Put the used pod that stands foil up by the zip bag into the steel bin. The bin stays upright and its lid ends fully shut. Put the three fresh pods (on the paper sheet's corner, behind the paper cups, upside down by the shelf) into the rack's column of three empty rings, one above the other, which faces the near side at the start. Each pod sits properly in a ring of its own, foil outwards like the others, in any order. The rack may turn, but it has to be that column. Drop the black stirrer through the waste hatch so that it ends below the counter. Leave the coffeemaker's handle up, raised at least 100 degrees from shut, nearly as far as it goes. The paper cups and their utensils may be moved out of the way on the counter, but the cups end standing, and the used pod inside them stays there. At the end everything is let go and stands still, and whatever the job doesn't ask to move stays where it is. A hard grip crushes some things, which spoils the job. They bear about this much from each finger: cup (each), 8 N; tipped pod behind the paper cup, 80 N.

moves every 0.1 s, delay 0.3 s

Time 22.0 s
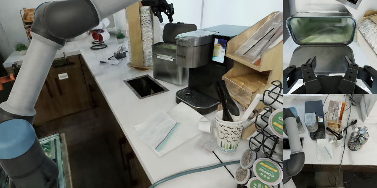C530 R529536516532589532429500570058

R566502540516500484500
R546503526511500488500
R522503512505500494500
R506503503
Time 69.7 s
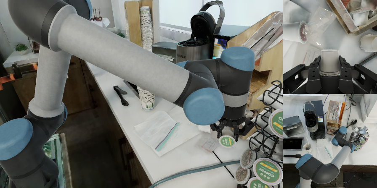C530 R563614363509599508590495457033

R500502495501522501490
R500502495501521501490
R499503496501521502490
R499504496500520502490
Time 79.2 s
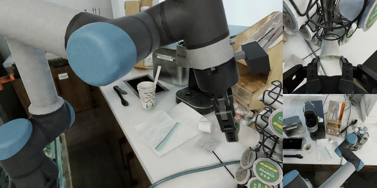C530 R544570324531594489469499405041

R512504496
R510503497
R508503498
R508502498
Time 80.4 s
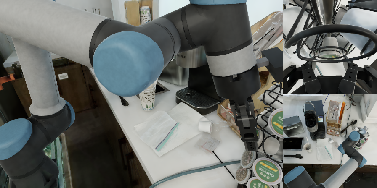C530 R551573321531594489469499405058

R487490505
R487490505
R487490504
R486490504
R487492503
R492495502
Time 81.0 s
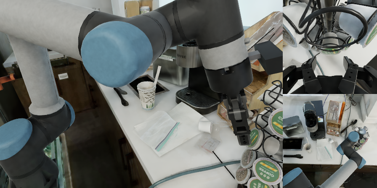C530 R548569323531594489469499405058

R497499500
hold
hold
R499502502500498500500
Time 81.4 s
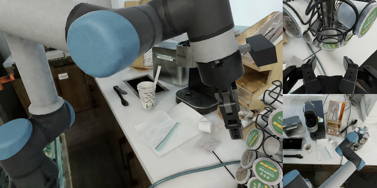C530 R544567324531594489469499405058

R500506508498491502500
R502511517496481504500
R503517526493472506500
R503520531492467506500
R502523534492464507500
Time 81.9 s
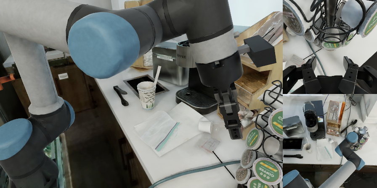C530 R544568325531595490475498403058

R502523533493464507500
R501521531494467506500
R500517525495473505500
R499512516497482503500
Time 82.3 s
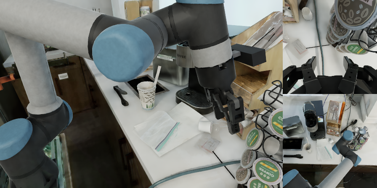C530 R545574334528596492510489401058

R499507508498492502500
R500503502
hold
hold
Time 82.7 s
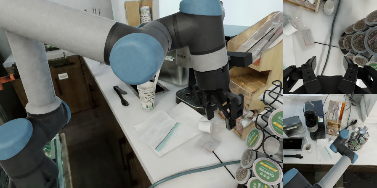C530 R545580344524597495546484413058

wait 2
R500501501500499500500
R501501502500497500500
R501503505499493501500
R502505507498489502500
R503507509497486503500
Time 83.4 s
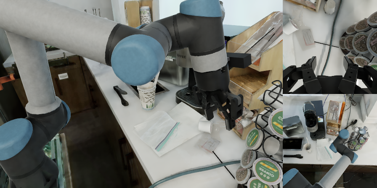C530 R545580344524597494547484413058

R504507511497483503500
R505509513497480503500
R505510515497477503500
R506511516496474504500
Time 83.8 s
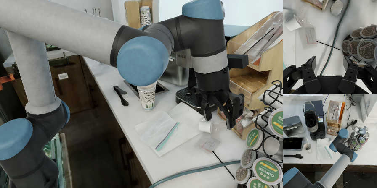C530 R546582347522597495559483421058

R505512518496472504500
R505513519496471504500
R505514520496470504500
R506514521496468504500
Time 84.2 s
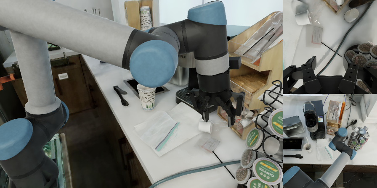C530 R547586351519598497577483439058

R505515522496467504500
R504516523496466504500
R504516523496466504500
R504516523497466504500
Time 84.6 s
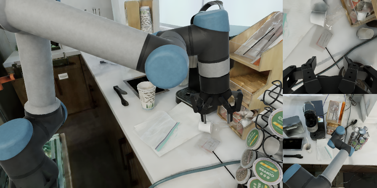C530 R550591359515599498597485479058

R503516522497467504500
R502516522498467504500
R502515522498468504500
R502515521498469504500
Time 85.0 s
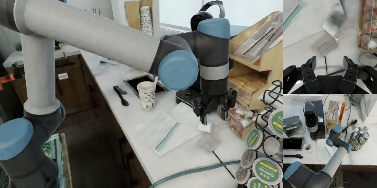C530 R551597368510599499597490521058

R501514521498471503500
R500514519499472503500
R500512518499475503500
R501511516499477503500
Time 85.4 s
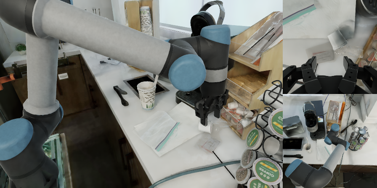C530 R551603375505600500581496558058

R500510514500480502500
R500509512500483502500
R500507509500486502500
R500505507500490501500
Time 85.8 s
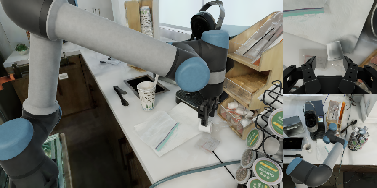C530 R551607382502600500559499581058

R500503504500494501500
R500501503
hold
hold
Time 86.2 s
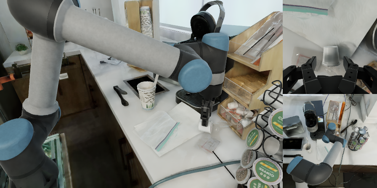C530 R551610384500600500546500589058

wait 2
R500506500
R500511500
R500514500
R499510500
R499509500
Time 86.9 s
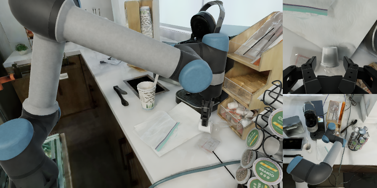C530 R551611385500600500544500590058

R499510500
R499512500
R499511500
R499510500
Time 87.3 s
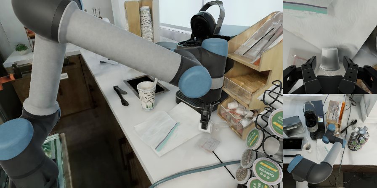C530 R551614385500600500544500590058

R499509500
R499506500500501500460
R499503500500501500460
R499502500500501500460
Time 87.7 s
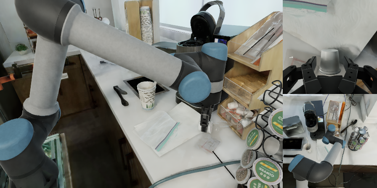C530 R551617385500600500544500590058

R499502500500500500460
R499502500500500500467
R499502500500500500467
R495497498500500500467
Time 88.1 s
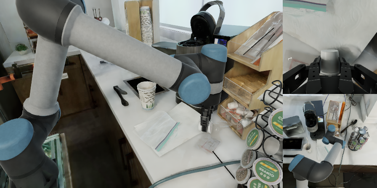C530 R552618385500600500545500589033

R492491497
R490487496
R493488496
R496493497
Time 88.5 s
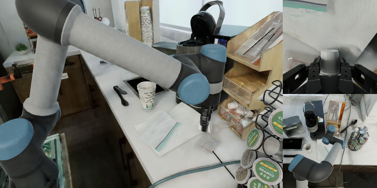C530 R551618385500600500545500589033

R498497498
R499499498
R499498498
R500498499
